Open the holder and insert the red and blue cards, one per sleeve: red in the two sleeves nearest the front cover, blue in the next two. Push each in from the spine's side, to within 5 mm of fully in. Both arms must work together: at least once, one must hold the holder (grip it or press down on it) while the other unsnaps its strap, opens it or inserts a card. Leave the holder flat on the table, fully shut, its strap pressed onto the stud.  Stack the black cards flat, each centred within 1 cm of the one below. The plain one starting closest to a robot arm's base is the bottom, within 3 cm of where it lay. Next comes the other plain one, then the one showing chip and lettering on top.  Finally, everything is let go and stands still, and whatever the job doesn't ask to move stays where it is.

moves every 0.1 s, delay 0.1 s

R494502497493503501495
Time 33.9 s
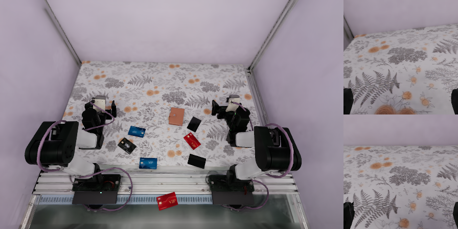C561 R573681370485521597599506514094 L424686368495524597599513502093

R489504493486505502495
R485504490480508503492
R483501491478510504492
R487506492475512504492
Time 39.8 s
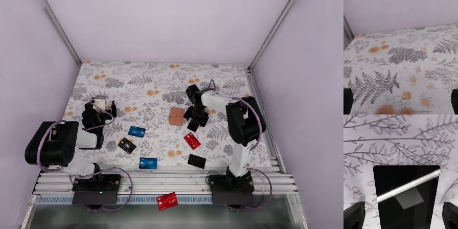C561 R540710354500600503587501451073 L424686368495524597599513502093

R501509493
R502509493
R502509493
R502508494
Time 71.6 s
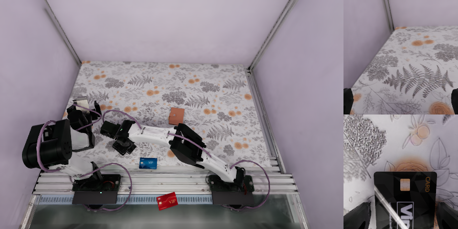C561 R447711321476596515557502582062 L401686366472524593596513526093

R504503499499500498492
R504503499499500498492
R505503499499500498492
R505503499499500498492
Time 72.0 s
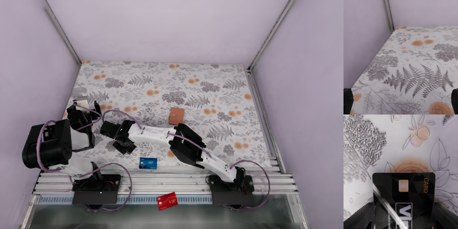C561 R447711321476596515558502582053 L401686366472524593596513526093

R505503499499500498495
R505503499499500498495
R505488498499500498506
R505473499
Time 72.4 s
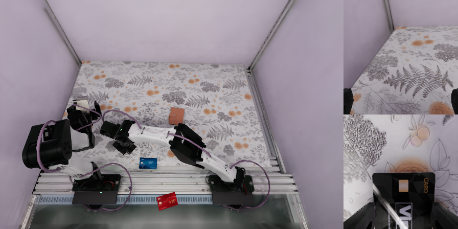C561 R447711321476596515558502582053 L401686366472524593596513526093

R504474499
R503474499
R501476500
R499476501
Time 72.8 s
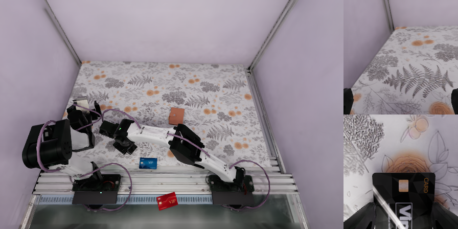C561 R449710321480597514558500582053 L401686366472524593596513526093

R498476501501500503500
R497476501501500503500
R496477501501500504500
R494478502502500505500
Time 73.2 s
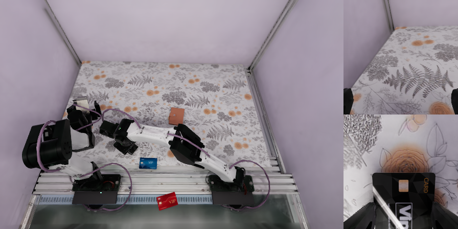C561 R450710320482598513558500582053 L401686366472524593596513526093

R494481502502500505500
R495482502502500504500
R495483502501500504500
R495486502501500504500
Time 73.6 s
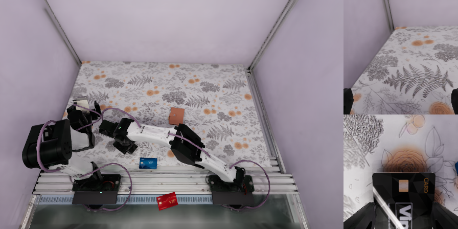C561 R449708320481597513558500582053 L401686366472524593596513526093

R496491501
R498497501
R499502500
R500504500
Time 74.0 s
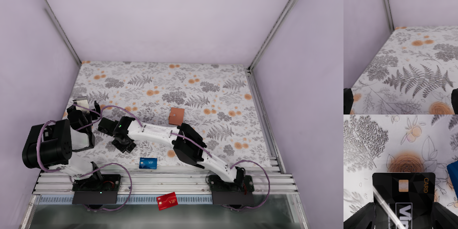C561 R449704321478597514558501582053 L401686366472524593596513526093

R500504500
R500504500
R500504500
R500504500
R501504500
R501504500
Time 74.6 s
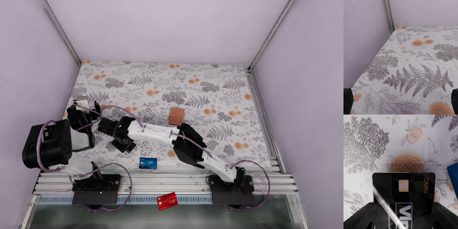C561 R448703321477596514558501582053 L401686366472524593596513526093

R502505500
R502505500
R502504500
R516501497500499499500
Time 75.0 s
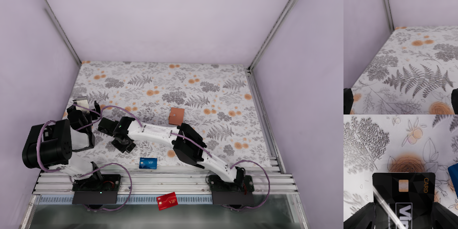C561 R448704321477596514558501582053 L401686366472524593596513526093

R530498494500497499500
R542494491500496499500
R527482496502496504500
R519477498503495507500
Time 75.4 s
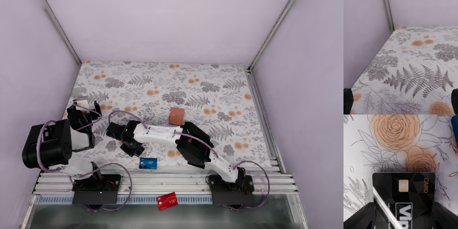C561 R460708317484598511556499583053 L401686366472524593596513526093

R522481500503495507500
R535490497502494504500
R529493499501495502500
R527491499501495503500
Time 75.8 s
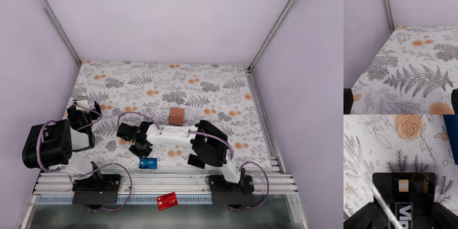C561 R470703314481597512553500585053 L401686366472524593596513526093

R526490499502494504500
R537494495501494503500
R530493497501495502500
R527492498501495503500
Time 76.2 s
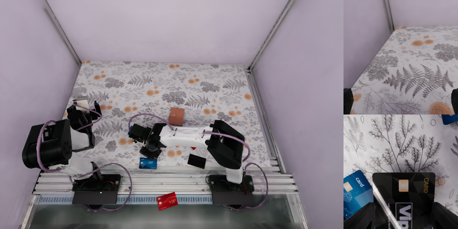C561 R482702312479597511550500587053 L401686366472524593596513526093

R528495497501494503500
R539499494501493501500
R531498496501494501500
R529497497501494502500
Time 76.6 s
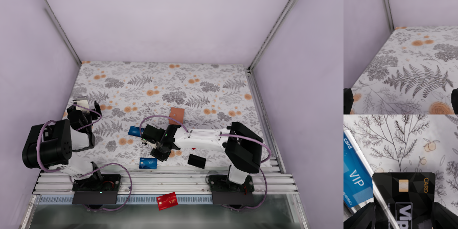C561 R493700310478597511547501588053 L401686366472524593596513526093

R530498496501494502500
R540501493500494500500
R532500495500495500500
R531500495500494500500
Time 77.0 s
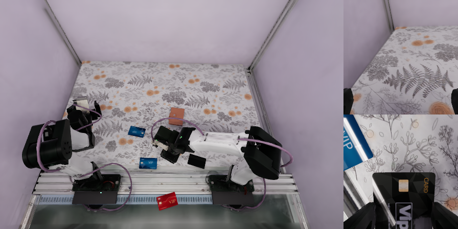C561 R504700307476596511543501590053 L401686366472524593596513526093

R534503493500494500500
R543506491499493498500
R534504493500494499500
R533503493500494499500
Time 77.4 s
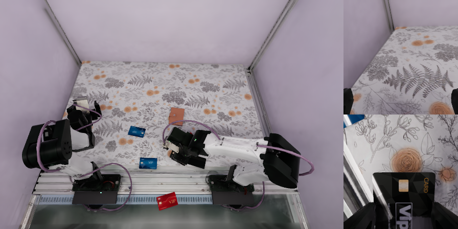C561 R515699305474596510540501592053 L401686366472524593596513526093

R537506491499493497500
R545509488498493496500
R538507490498493496500
R534508489497493496500
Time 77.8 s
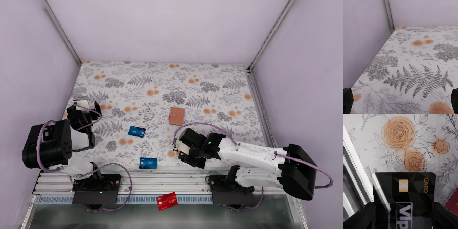C561 R525699304471595512537500593053 L401686366472524593596513526093

R529508489496493496500
R529510489496494495500
R526508489496494495500
R522507490496495496500
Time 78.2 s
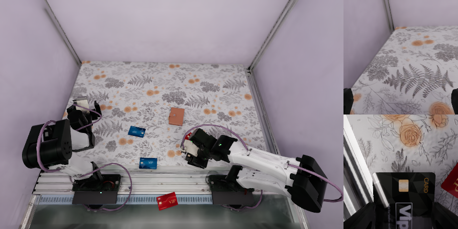C561 R533700302471595511534500594053 L401686366472524593596513526093

R519507490496495496500
R517507490496496496500
R516507490496496496500
R515507491496496496500
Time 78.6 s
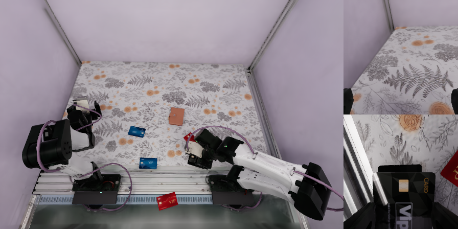C561 R537700301471595511532499595053 L401686366472524593596513526093

R515507491496497496500
R513507491495497496500
R510506492495497496500
R508506492495498496500
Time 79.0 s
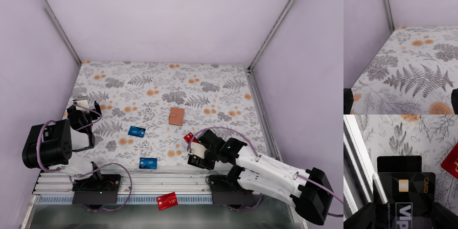C561 R539701301471595511531499595053 L401686366472524593596513526093

R506506492495498496500
R506505493496498496500
R506506493495498496500
R504504494496498497500
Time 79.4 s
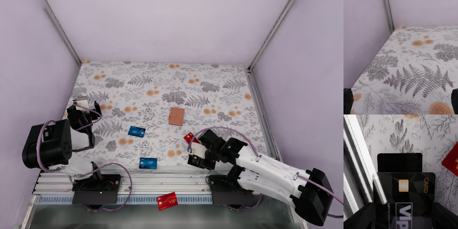C561 R540701300471595510530499595053 L401686366472524593596513526093

R503503496497499498500
R502502498
hold
hold
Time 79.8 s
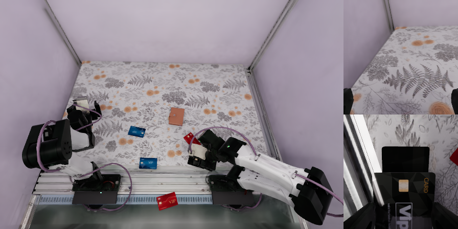C561 R541702299473596506529502596053 L401686366472524593596513526093

hold
R495505502
R491510504
R490511504
R488510506
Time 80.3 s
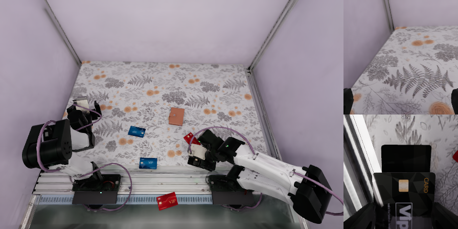C561 R541704299475597505529503596053 L401686366472524593596513526093

R485507507503501503500
R485505508504501504500
R485506508504501503500
R488505508504501503500
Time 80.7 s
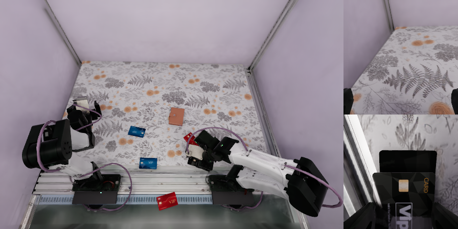C561 R539707299476597503529504596053 L401686366472524593596513526093

R489505507503501503500
R492506506503501502500
R493505505503501502500
R494503505503501502500
